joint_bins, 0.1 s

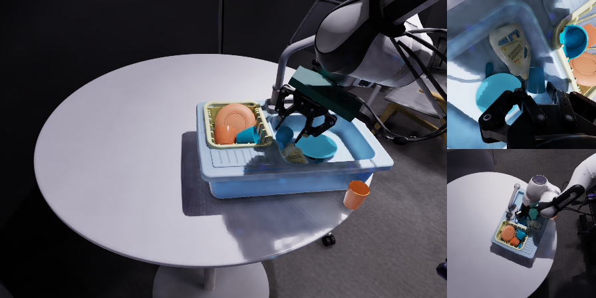R joints -11 32 8 -113 26 157 40, 676 -12 74, 27 23 -94, 87 36 33, 49. Camera 328 465 502, 59 -48 -65, -61 -79 3

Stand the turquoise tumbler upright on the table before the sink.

128 129 128 129 128 129 128 144
